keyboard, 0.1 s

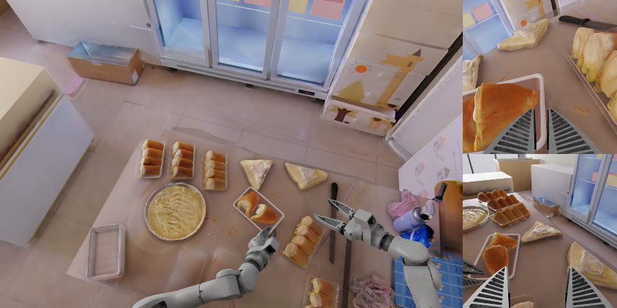R 370 1104 371, -60 50 62, 72 0 70, 80. L 175 1260 329, 41 59 70, 69 31 -66, 16. Camera 1294, 0 87 49, 100 0 0

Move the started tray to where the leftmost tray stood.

L> f1 w1
